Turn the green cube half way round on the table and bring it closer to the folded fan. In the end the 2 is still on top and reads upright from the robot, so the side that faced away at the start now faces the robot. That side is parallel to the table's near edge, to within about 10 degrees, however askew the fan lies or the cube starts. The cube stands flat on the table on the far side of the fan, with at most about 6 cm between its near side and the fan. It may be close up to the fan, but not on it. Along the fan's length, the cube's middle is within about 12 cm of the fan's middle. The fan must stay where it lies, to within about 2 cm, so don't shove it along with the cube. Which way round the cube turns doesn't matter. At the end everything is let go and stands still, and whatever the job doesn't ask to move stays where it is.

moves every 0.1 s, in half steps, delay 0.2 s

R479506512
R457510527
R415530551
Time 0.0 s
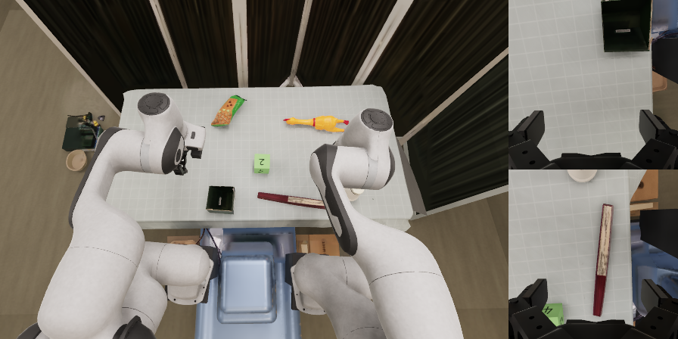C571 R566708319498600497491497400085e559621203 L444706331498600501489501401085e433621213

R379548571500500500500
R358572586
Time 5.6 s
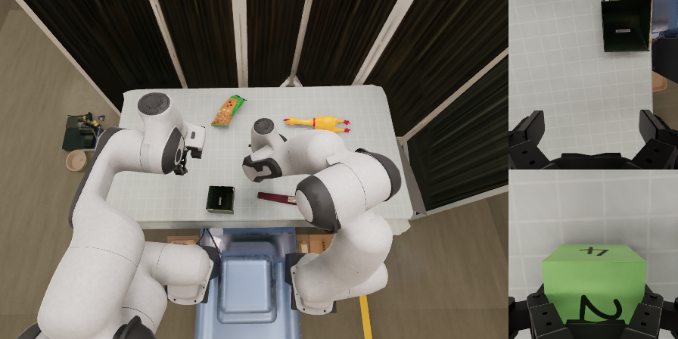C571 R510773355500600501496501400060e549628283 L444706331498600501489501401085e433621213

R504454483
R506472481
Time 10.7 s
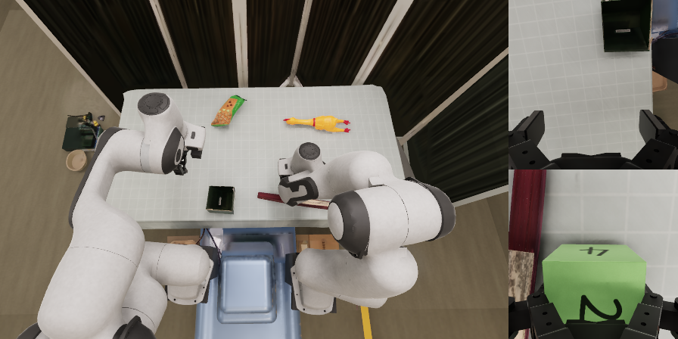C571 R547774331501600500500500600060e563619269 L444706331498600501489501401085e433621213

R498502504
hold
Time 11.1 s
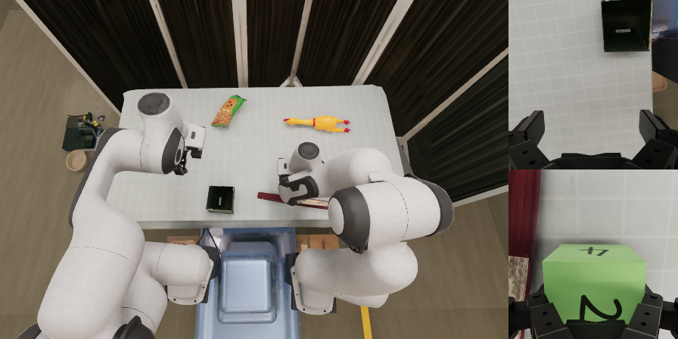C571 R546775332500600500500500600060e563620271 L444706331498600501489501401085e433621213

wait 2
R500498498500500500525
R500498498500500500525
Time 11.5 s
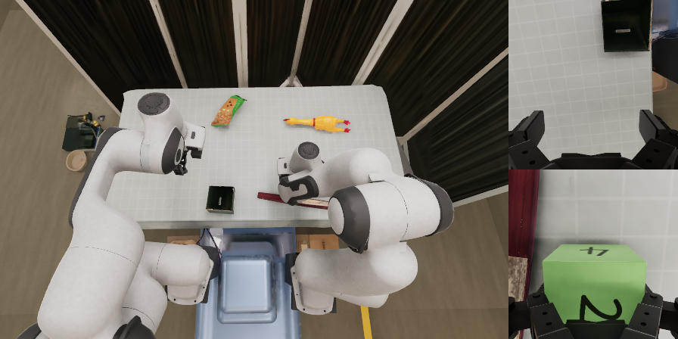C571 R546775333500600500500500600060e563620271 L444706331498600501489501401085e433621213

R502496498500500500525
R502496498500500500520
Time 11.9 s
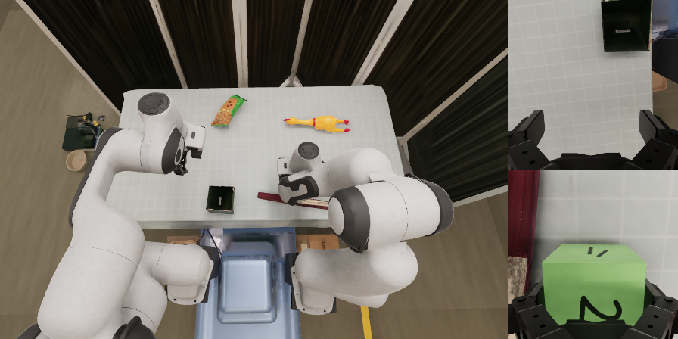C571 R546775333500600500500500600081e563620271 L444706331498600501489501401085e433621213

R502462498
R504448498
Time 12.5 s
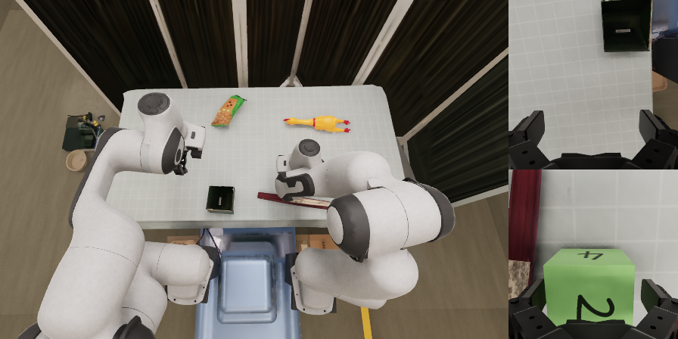C571 R544771334498600499501501600085e561618266 L444706331498600501489501401085e433621213

R513406487
R508414485
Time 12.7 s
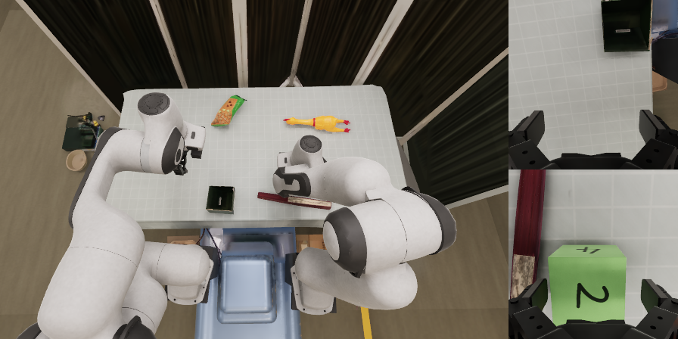C571 R545765334498600499501501600085e558616260 L444706331498600501489501401085e433621213

R502440484
R500464484
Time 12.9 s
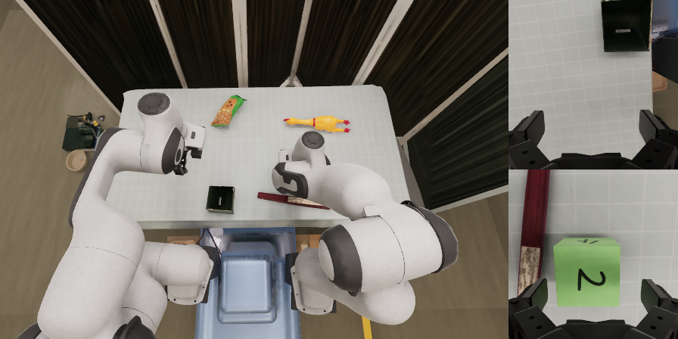C571 R546758334500600500501500600085e556615252 L444706331498600501489501401085e433621213

R500482484
R500494484
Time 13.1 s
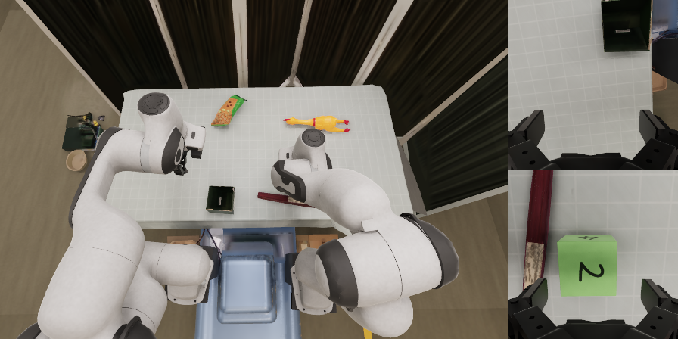C571 R546754334501600500501500600085e554614248 L444706331498600501489501401085e433621213

R500496484
R500496484
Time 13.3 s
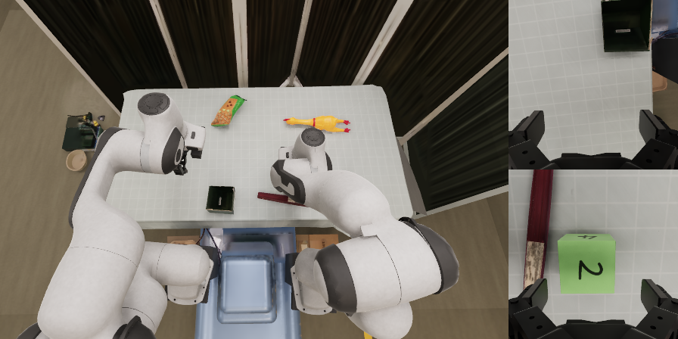C571 R546753334501600501501499600085e553614246 L444706331498600501489501401085e433621213

R502496486
R503494488
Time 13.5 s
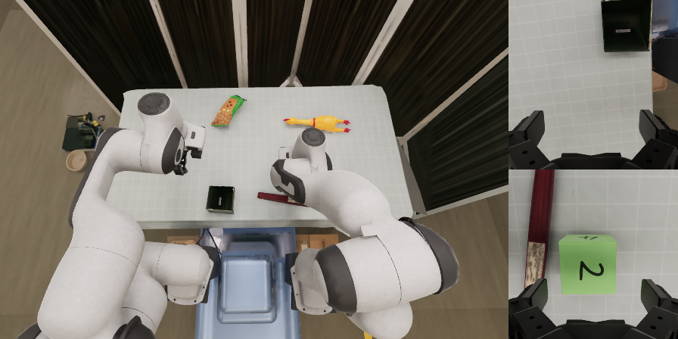C571 R546753334501600500501500600085e553614246 L444706331498600501489501401085e433621213

R503494492
R503494494
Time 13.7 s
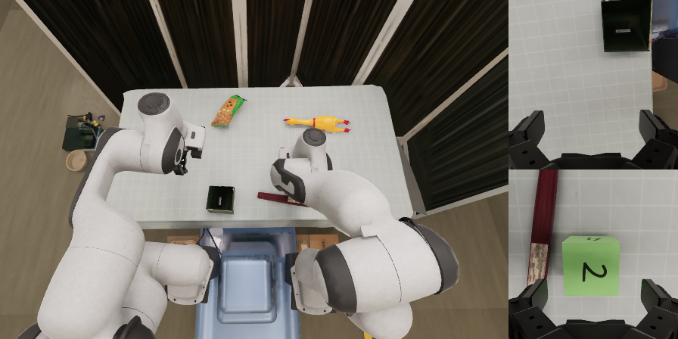C571 R545753333499600499500501600085e553614246 L444706331498600501489501401085e433621213

R502496498
hold
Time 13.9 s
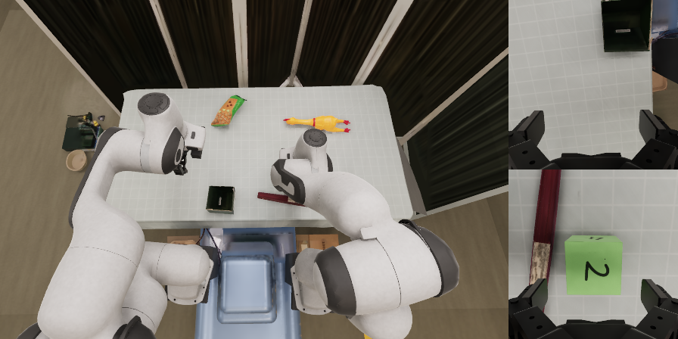C571 R546753332500600499500501600085e553614245 L444706331498600501489501401085e433621213

hold
hold
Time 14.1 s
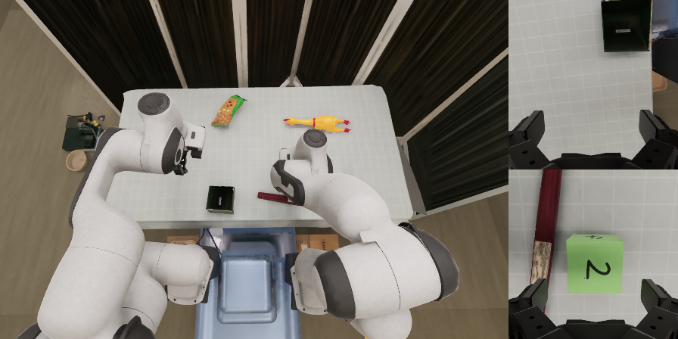C571 R546752332500600500500500600085e552614244 L444706331498600501489501401085e433621213

hold
hold
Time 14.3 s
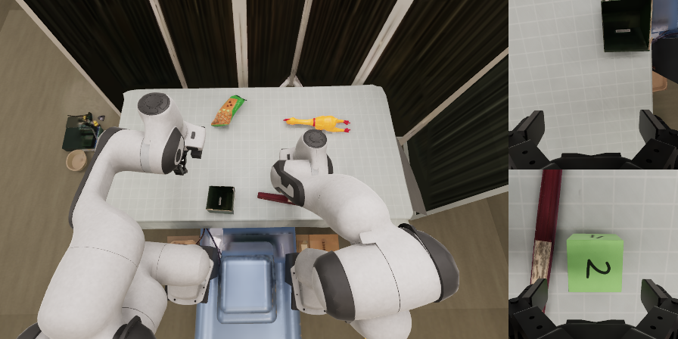C571 R546752332500600500500500600085e552614243 L444706331498600501489501401085e433621213

hold
hold
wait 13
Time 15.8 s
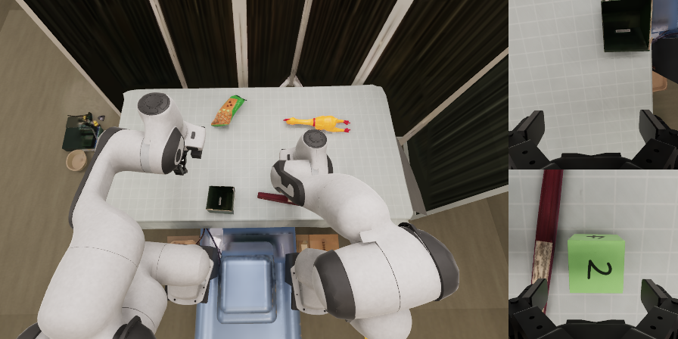C571 R546753332500600499500501600085e552614244 L444706331498600501489501401085e433621213

done
